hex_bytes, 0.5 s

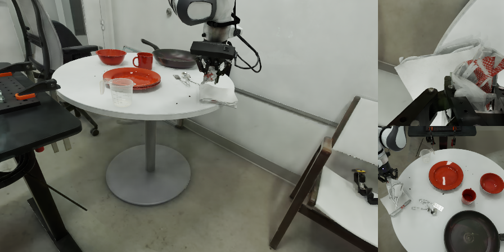R 116 250 757, 10 96 24, -96 3 29, 34. Camera 353, 6 53 85, 99 -11 0

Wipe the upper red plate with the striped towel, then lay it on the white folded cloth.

8587AA92880680D7FCFE6
